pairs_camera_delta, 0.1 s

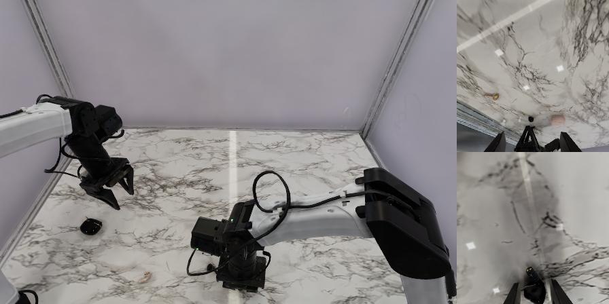R 31 316 642, 2 76 65, 99 9 -14, 29. L -262 114 674, 29 80 53, 43 -60 67, 49. Camera 673, 2 -75 -66

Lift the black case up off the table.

R: position x=+0 y=-12 z=-9 rotation rx=-0.3 ry=-0.2 rz=+0.3 grip=-1 | L: position x=-68 y=+29 z=+26 rotation rx=+4.5 ry=-8.0 rz=+7.9 grip=+15
